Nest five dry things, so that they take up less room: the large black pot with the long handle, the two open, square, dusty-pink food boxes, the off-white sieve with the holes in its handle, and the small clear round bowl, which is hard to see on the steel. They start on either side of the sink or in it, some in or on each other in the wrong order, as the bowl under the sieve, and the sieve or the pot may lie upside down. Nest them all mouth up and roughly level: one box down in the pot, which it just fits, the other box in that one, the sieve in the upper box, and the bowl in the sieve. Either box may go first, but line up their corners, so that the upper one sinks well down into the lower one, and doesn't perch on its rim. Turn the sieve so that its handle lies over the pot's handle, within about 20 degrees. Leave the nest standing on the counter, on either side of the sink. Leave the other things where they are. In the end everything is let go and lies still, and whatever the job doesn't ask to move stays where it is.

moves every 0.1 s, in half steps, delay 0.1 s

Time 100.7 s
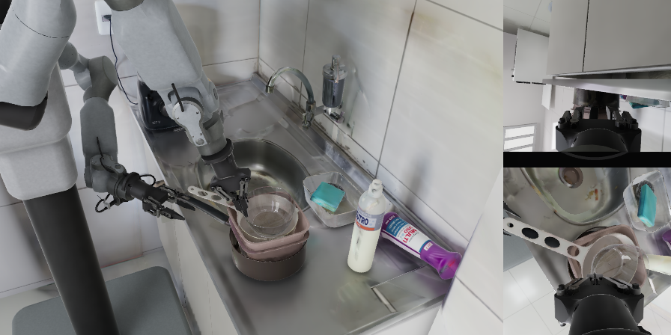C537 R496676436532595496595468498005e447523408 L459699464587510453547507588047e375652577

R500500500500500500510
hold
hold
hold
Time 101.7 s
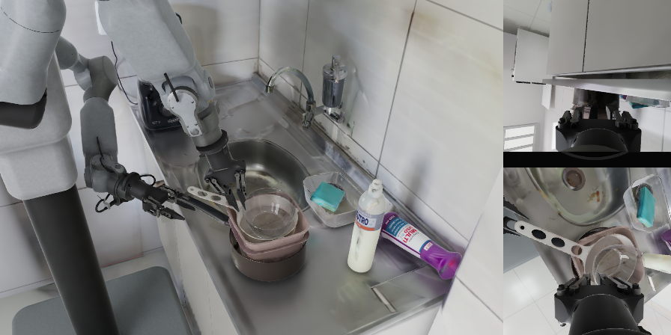C537 R493669436530595496595469498018e440518406 L459699464587510453547507588047e375652577

R513428506500500498520
R525424507498500498534
R531422508499500496524
R523452509501500496514
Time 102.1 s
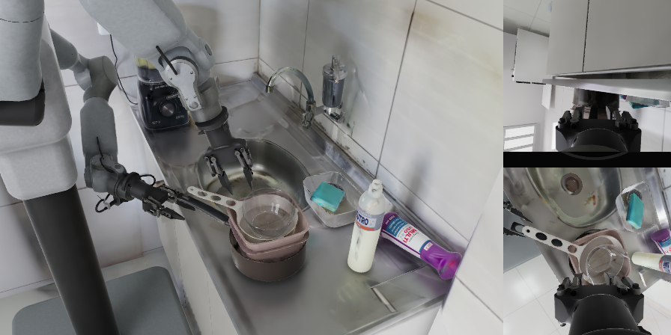C537 R494656437530595496595470497051e429513404 L459699464587510453547507588047e375652577

R514480504
R504496501
R504498501
R504498501
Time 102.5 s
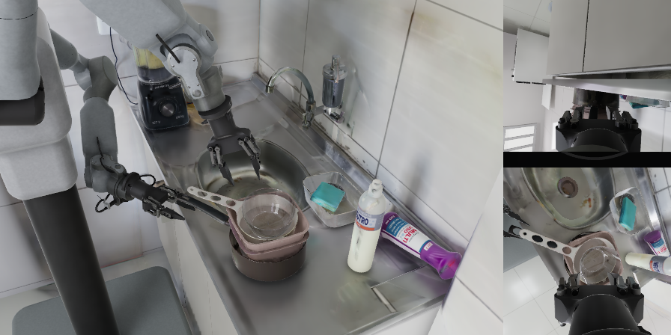C537 R496652438531595496595469497059e425511404 L459699464587510453547507588047e375652577

R504498501
hold
hold
hold
hold
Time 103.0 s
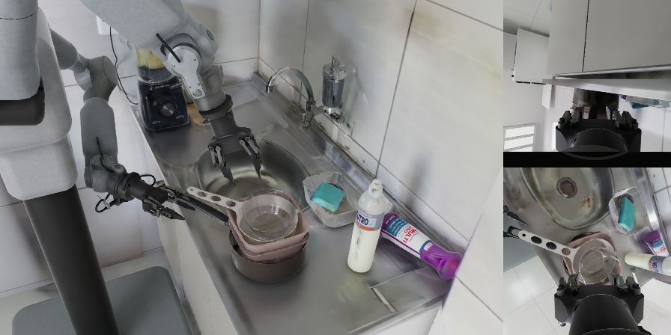C537 R497652438531595496595469497059e425511404 L459699464587510453547507588047e375652577

hold
hold
hold
hold
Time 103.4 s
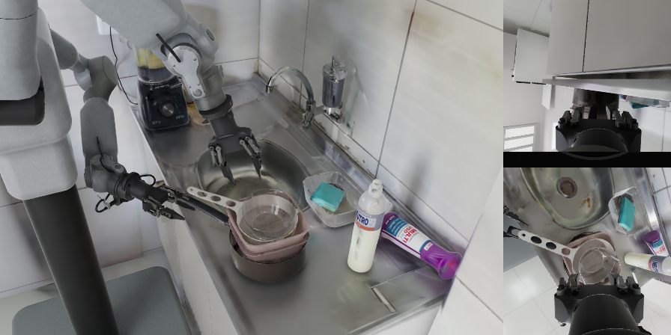C537 R497652438531595496595469497059e425511404 L459699464587510453547507588047e375652577

hold
hold
hold
hold
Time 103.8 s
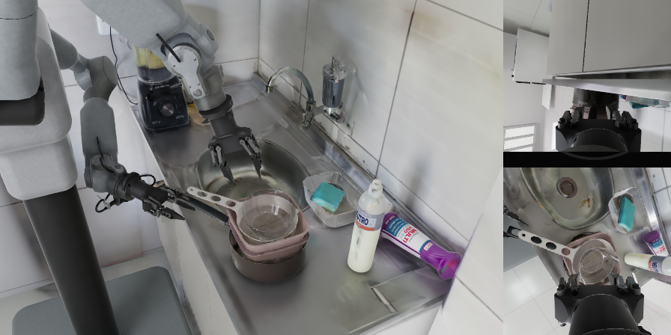C537 R497652438531595496595469497059e425511404 L459699464587510453547507588047e375652577

hold
hold
hold
hold
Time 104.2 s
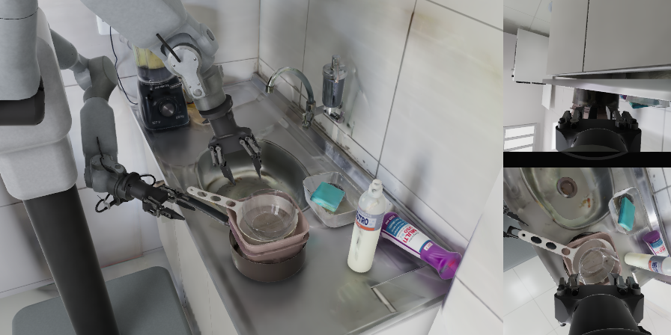C537 R497652438531595496595469497059e425511404 L459699464587510453547507588047e375652577

done
